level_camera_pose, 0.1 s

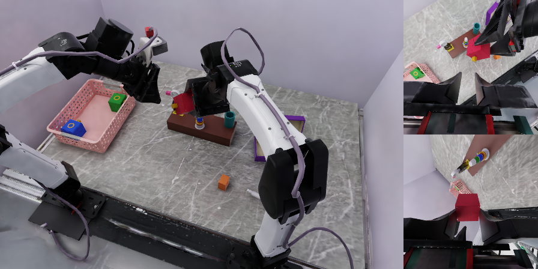R -33 545 555, -28 80 53, 21 59 -78, 54. L -133 507 546, 64 67 38, 58 -9 -81, 36. Camera 799, 0 78 62, 100 1 0
R492636389472580553521559422054 L467627386564567538558491419036

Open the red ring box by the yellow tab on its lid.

R492636386471582549519555419013 L468626386563557552543530415036
